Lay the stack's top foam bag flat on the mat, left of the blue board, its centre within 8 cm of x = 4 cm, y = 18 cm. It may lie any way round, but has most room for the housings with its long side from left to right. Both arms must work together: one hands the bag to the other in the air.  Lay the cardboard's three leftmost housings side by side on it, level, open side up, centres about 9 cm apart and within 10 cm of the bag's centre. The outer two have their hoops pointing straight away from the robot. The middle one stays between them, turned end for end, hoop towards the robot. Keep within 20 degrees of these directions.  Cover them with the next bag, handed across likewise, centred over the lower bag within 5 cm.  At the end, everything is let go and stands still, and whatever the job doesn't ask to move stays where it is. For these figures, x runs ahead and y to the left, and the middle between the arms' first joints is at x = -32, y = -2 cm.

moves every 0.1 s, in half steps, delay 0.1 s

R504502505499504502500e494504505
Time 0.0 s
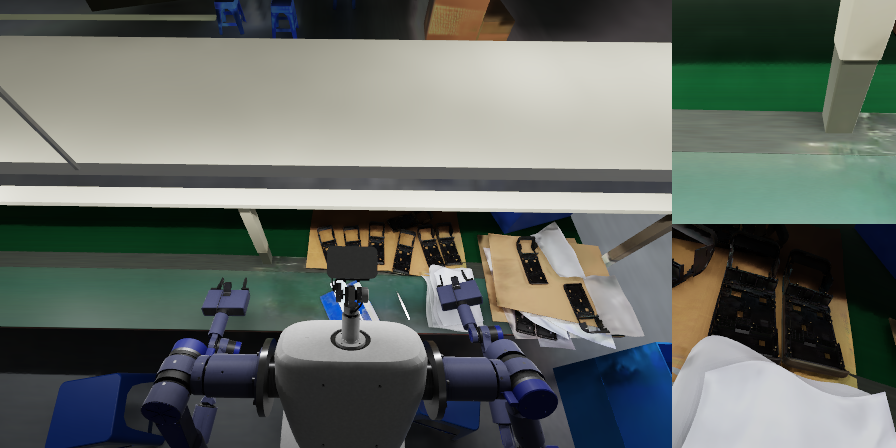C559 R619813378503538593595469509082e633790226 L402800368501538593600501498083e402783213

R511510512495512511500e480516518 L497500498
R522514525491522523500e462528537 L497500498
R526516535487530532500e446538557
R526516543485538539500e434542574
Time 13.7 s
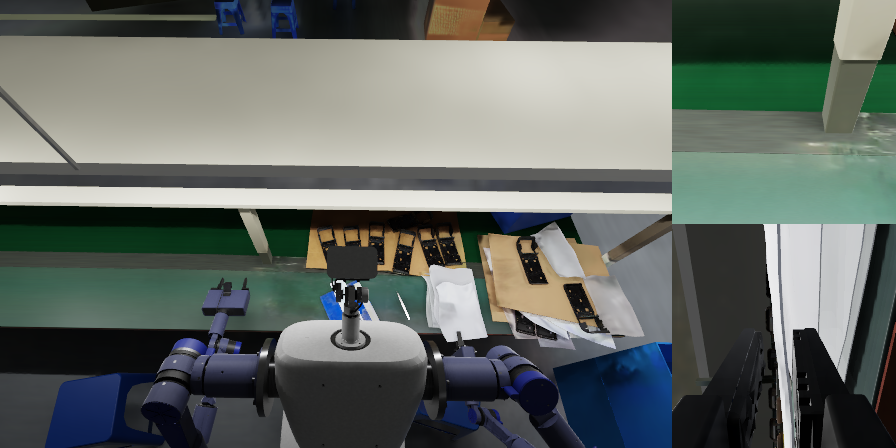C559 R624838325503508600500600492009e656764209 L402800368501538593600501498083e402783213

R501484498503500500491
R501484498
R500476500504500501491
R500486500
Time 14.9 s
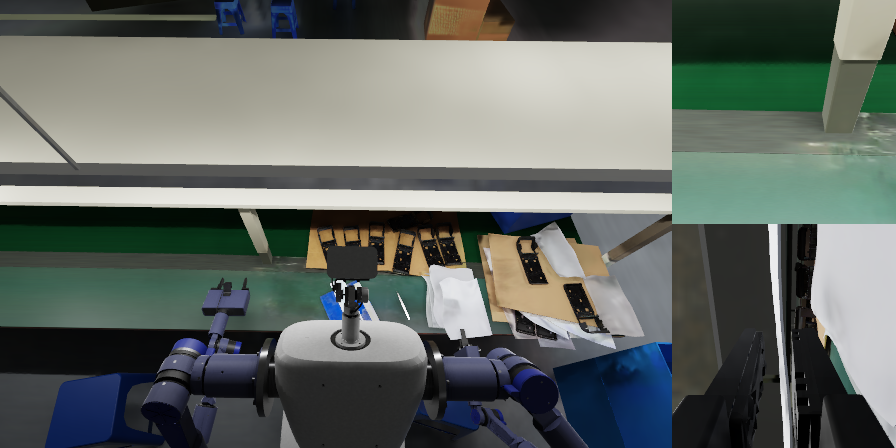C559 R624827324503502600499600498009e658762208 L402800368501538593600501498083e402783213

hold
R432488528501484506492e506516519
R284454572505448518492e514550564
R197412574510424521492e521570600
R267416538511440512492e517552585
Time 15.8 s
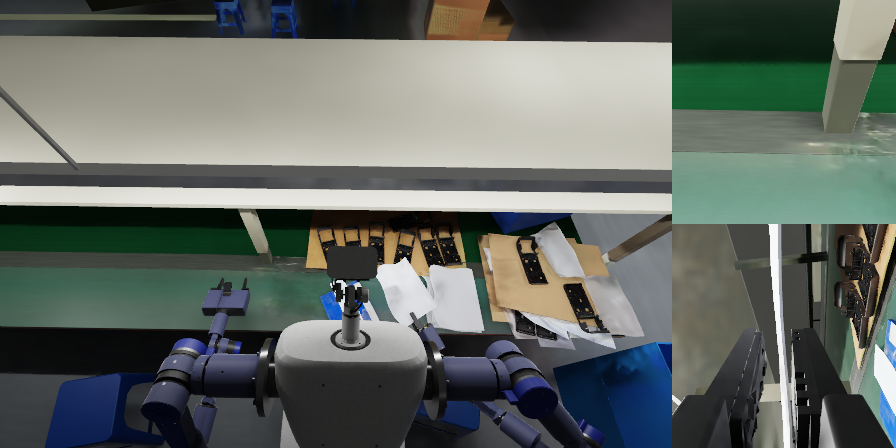C559 R573812337459494591488599501009e660774226 L402800368501538593600501498083e402783213

hold
R480500508500494500492e498510513
R425502528498484499492e489534544
R364496544496472495492e477560579
R327484545499460492492e471568604
R325474534504458488492e469562618
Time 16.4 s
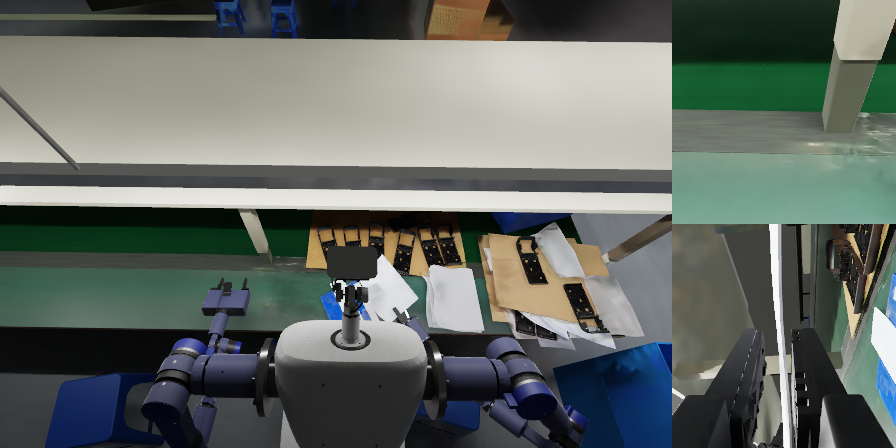C559 R547812344441499581493600496009e657781238 L402800368501538593600501498083e402783213

R355472519506464485492e473546608
R409480508505476489492e484524572
R466490503503490495492e492510529
R494496501
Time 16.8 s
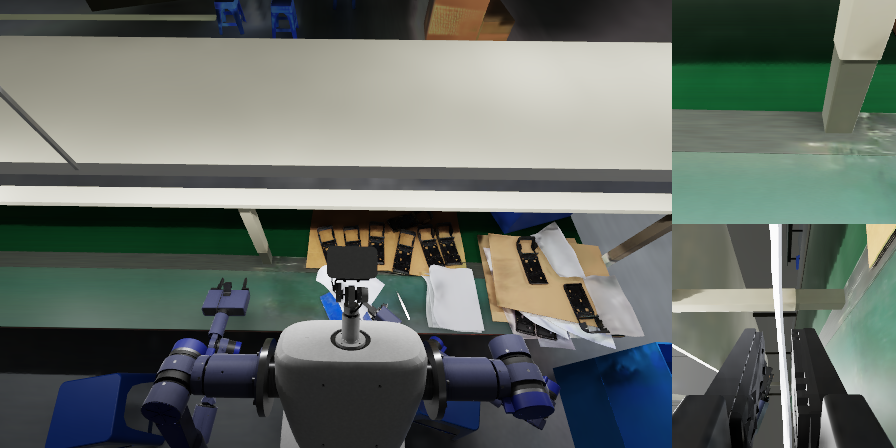C559 R526808347427502569501600499009e653789254 L402800368501538593600501498083e402783213

hold
hold
hold
L523506502500502490500e500500500
L590520500501510464500e500498500
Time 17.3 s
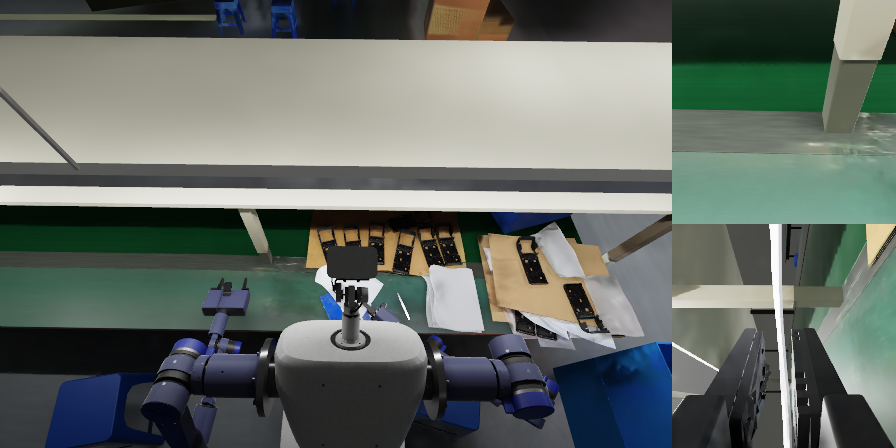C559 R526808347427502569501600499009e653789254 L403800368502538593600499498083e402783213

L671532492498518433500e501496498
L727534475491520408500e503498500
L754524450481520394500e506496499
L756514427473518391500e507496497
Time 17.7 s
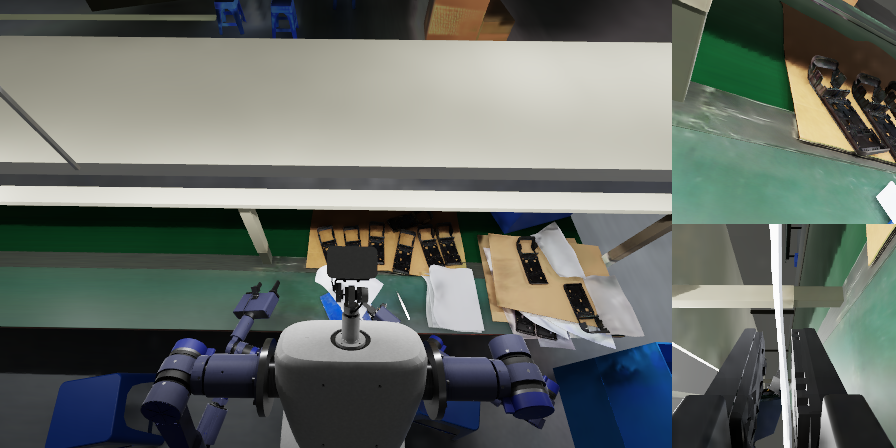C559 R526808347427502569501600499009e653789254 L449806363539530587577437488083e402782213

L729500413467514394500e507496497
L685492412464512409500e505496496
L636492427468510431500e506498499
L578496454481506460500e504498498
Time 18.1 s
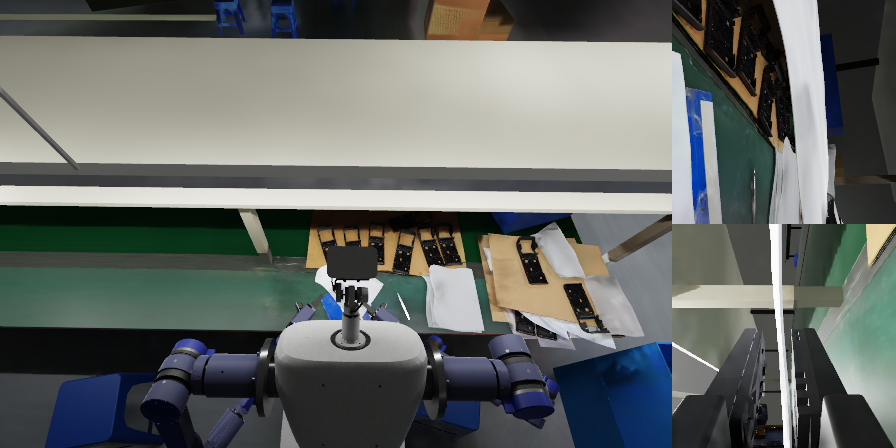C559 R526808347427502569501600499009e653789254 L490805346563515576516401506083e404781213

L527498482493500485500e501498498
L502500497
L500500500
hold
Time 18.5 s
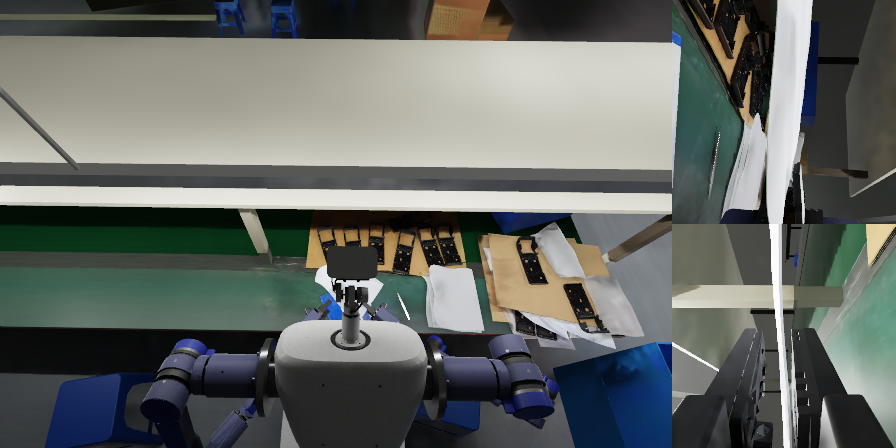C559 R526808347427502569501600499009e653789254 L493805343564513576510401509083e404781213

hold
L507502507500500500460
L514504515500500500460
L516504519500500500465
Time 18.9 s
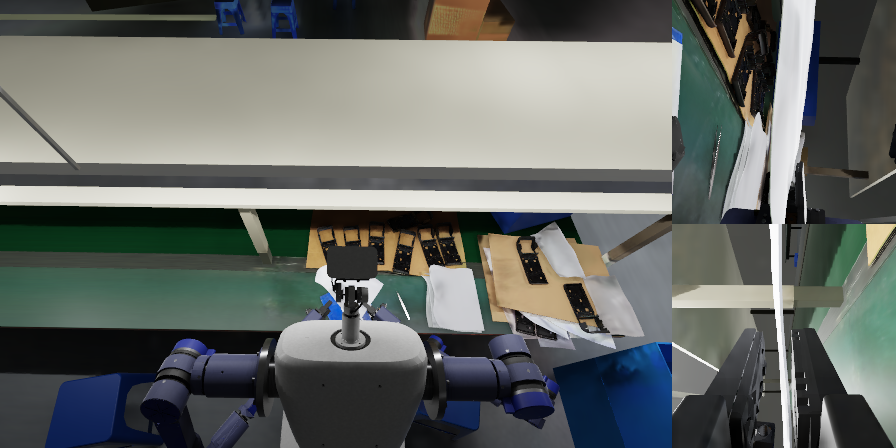C559 R526808347427502569502600499009e653789254 L495806344564513576509401510052e406782213

L515504517500500500482
L508500510500500500492
L508500510
L510504514
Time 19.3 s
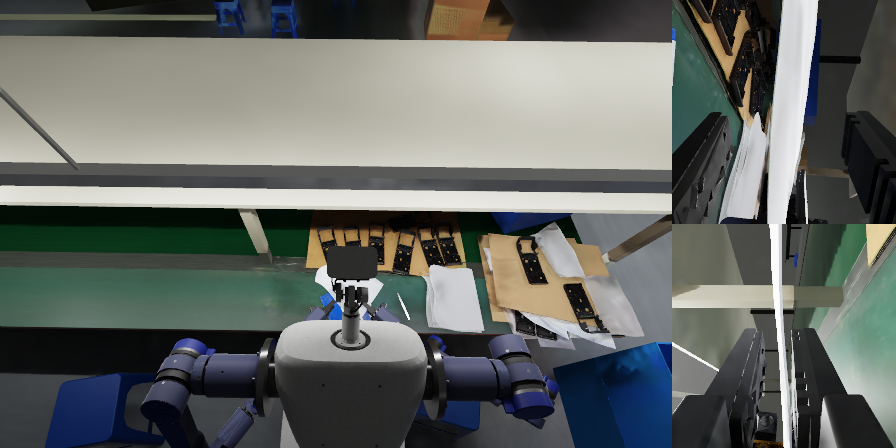C559 R526808347427502569502600499009e653789254 L498806347564513576509401510036e409783216

L509502511
L509502511
L509502511
L508500510
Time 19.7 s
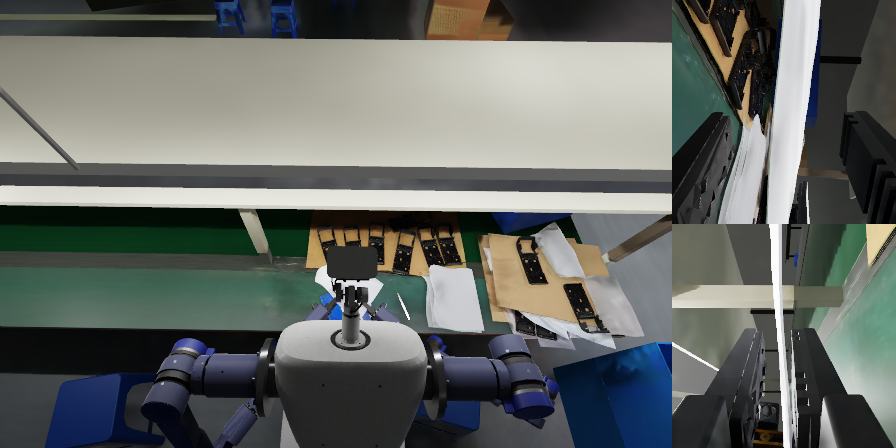C559 R526808347427502569502600499009e653789254 L500807349564513576509401510035e411785218

L506500509
L506500509
L505502506
L505502506
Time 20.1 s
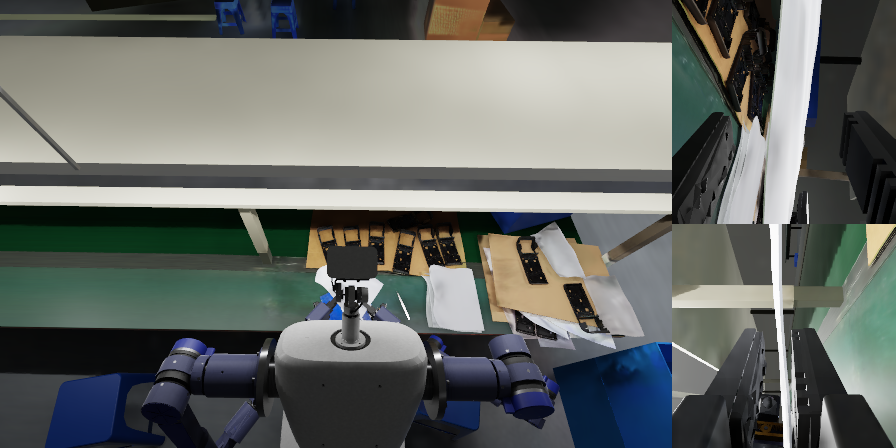C559 R526808347427502569502600499009e653789254 L501807351564513576509401510035e413786219

L505500506
L505500506
L505500506
L502500504
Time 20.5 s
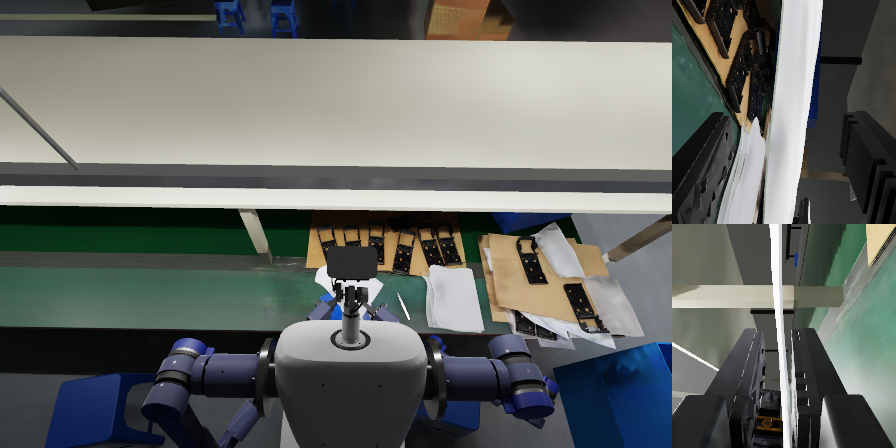C559 R526808347427502569502600499009e653789254 L502807352564513576509401510035e414786220

L502502504
L504502505
L504500505
L505500506
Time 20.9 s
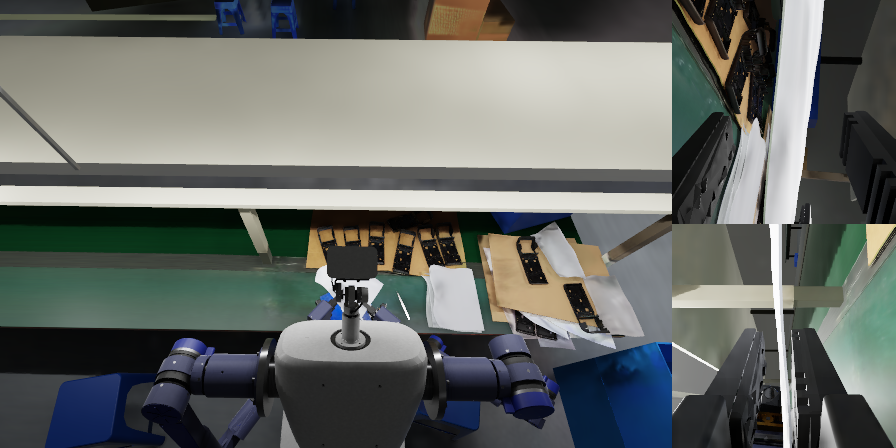C559 R526808347427502569502600499009e653789254 L503808353564513576509401510035e415787221

L505500506
L504500505
L504500505
L502500504500500500465
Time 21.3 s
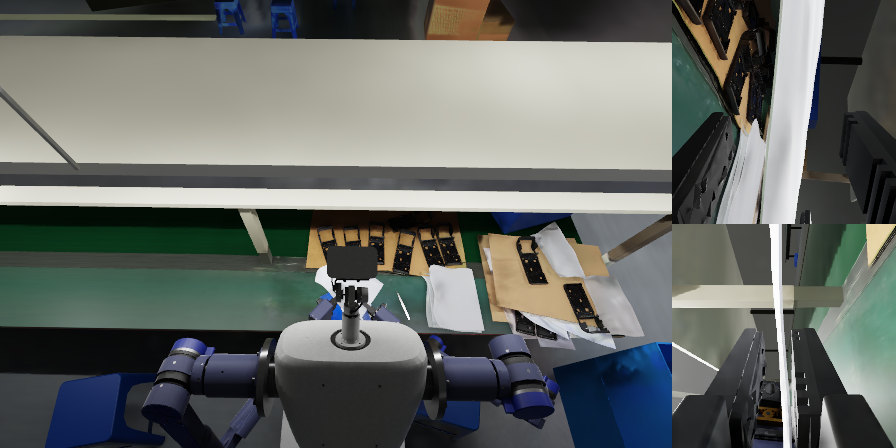C559 R526808347427502569502600499009e653789254 L504808354564513576509401510035e416787222

L499500502500500500465
L500500500500500500479
L500500500500500500491
L500500500500500500491
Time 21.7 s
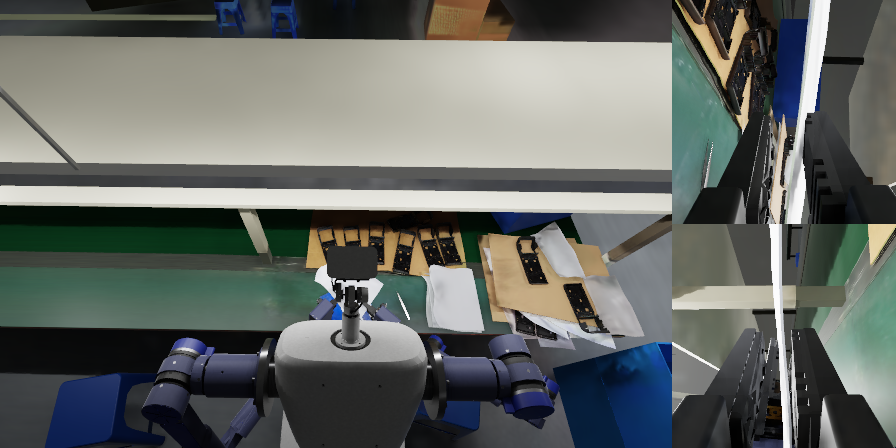C559 R526807347427502569500600498009e653789254 L504808354564514576509401510010e416787222

L500500500500500500491
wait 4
R500500500500500500540
R500500500500500500540
R500500500499500502540 L500500500500500500494
R500500500499500502540 L500500500500500500494
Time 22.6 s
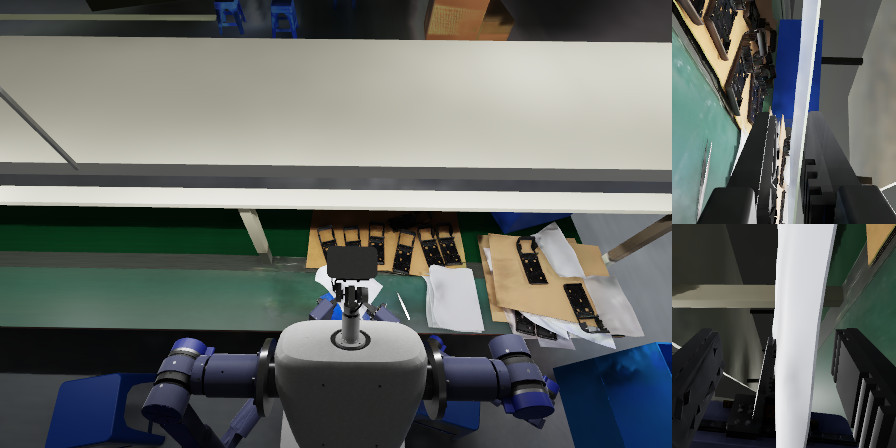C559 R526808347427502569502600499053e653789254 L504808354564514576509401510007e416787222

R500500500499500502529 L500500500500500500494
R500500500499500502512
hold
hold
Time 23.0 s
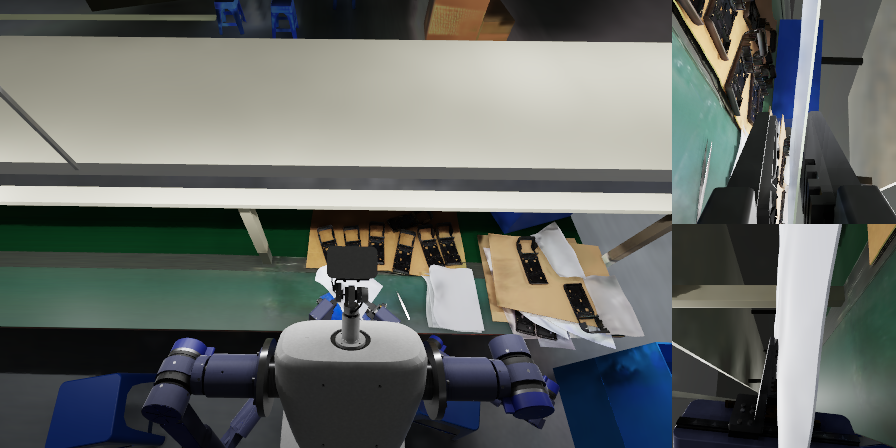C559 R526808347427502569501600499081e653789254 L504808354564514576509401510006e416787222

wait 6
Le493502503
L495496497503500495495e484502501
L486494495507496493495e474502499
L477496491506492487495e466500496
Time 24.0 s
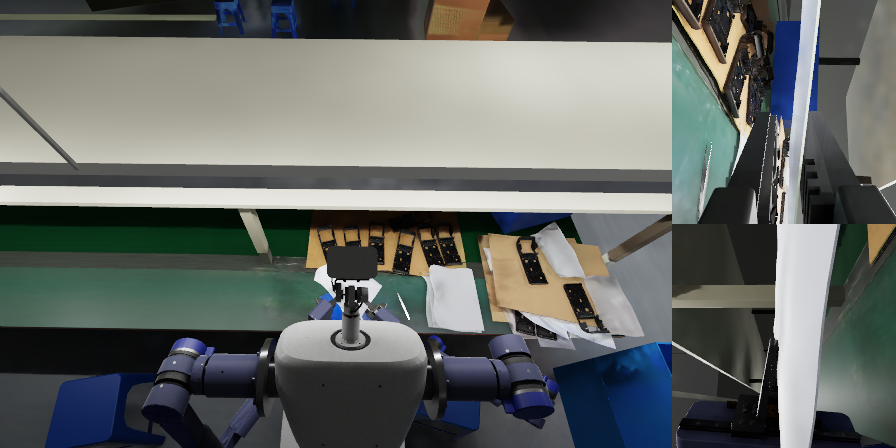C559 R526808347427502569501600498081e653789254 L502807355563510577506400507006e413788222

L466498489508490489495e455500498
L454506490506486487495e447500499
L437516493502480487495e442498499
L422530492500476493495e440494499
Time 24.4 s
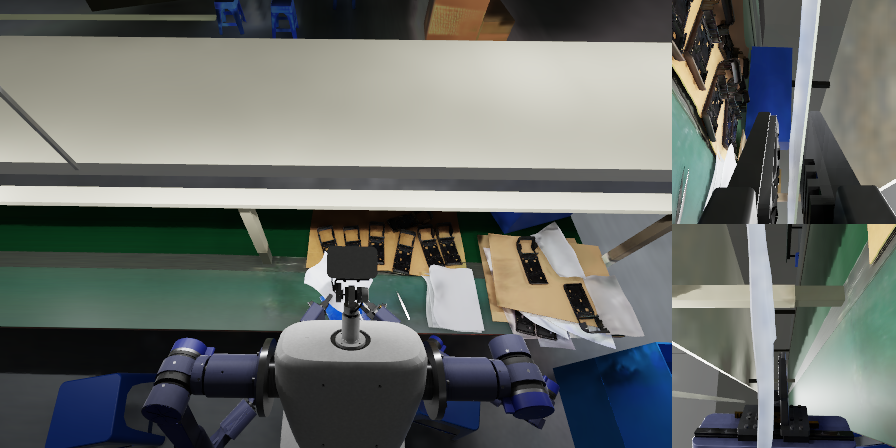C559 R526808347427502569501600498081e653789254 L491808353553500585498400501006e403787222

L409542490496472495495e440492499
L400554486493470500495e440490499
L397562484491470503495e443488502
L399566481488472506495e447488502
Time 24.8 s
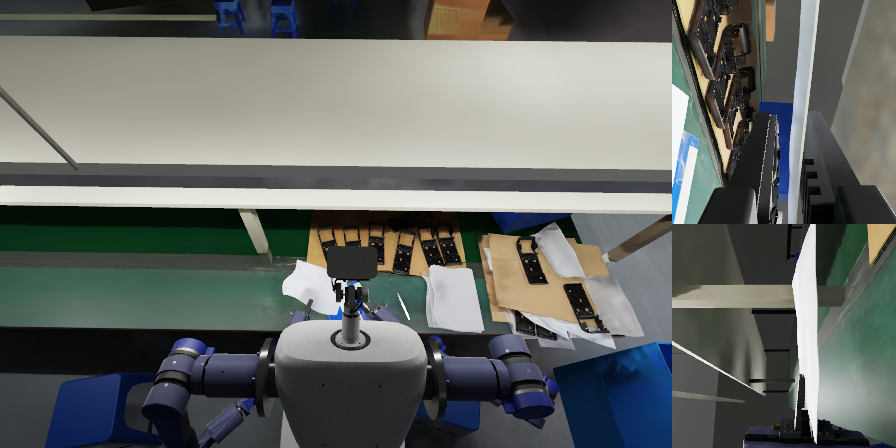C559 R526808347427502569501600498081e653789254 L469820351532505595498400506006e391786222

L404562480487474508495e453488501
L417554479489478509495e462490503
L438540481490484508495e470492501
L465520488495492504495e482494502
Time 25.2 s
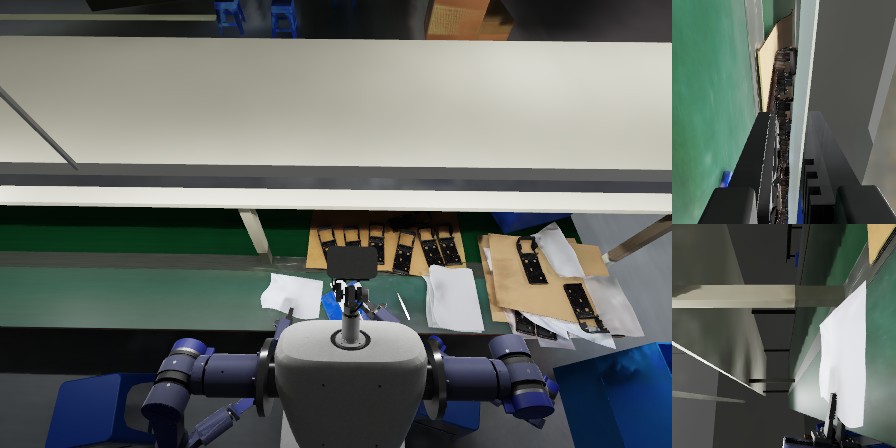C559 R526808347427502569501600498081e653789254 L451833346515517598504401516006e384784222

L488504496e493498500
hold
L502496501
L503494500
L503494500
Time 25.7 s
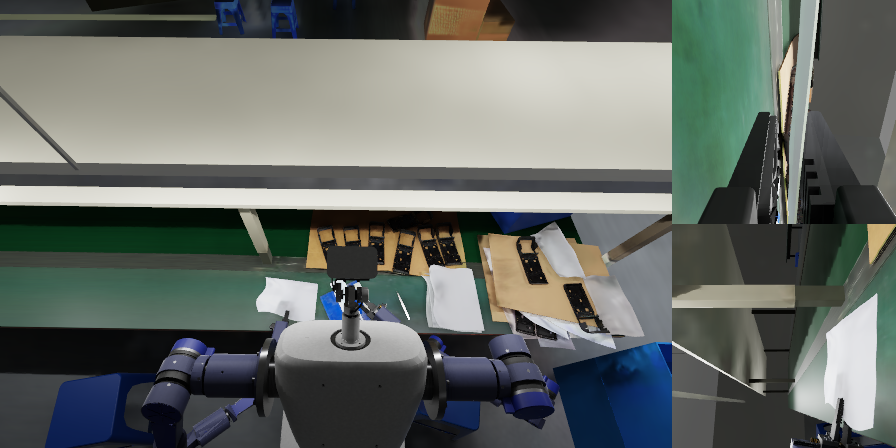C559 R526808347427502569501600498081e653789254 L450834346513517598505402517006e382783222

hold
hold
hold
hold
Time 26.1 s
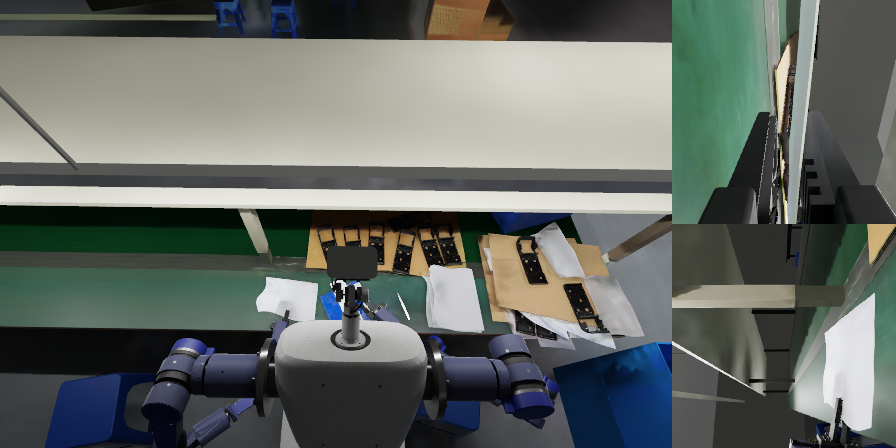C559 R526808347427502569501600498081e653789254 L450833346514517598504401516006e382783222

hold
L506508495497500500495
L510518490494500501495
L511522488494500501495
L511520488494500501495
L508520491492500501514
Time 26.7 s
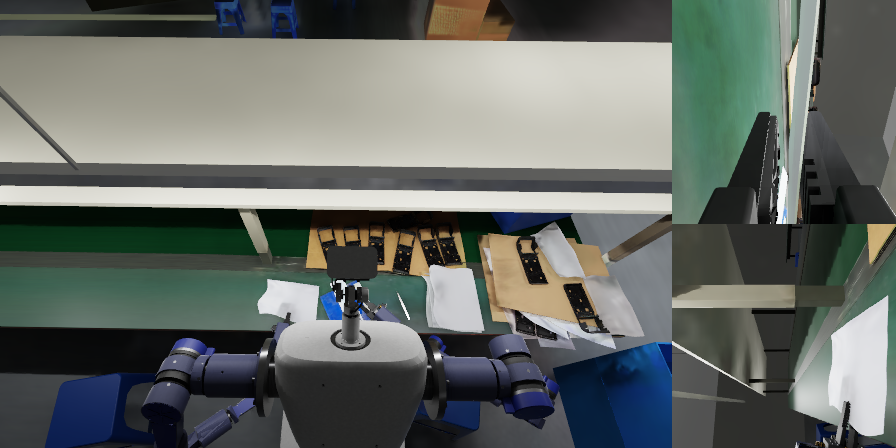C559 R526808347427502569501600498081e653789254 L452837344513520597505402520006e384783221

L505522496490500500513
L502522497490500500506
L500522497489500502500
L500520497489500502500
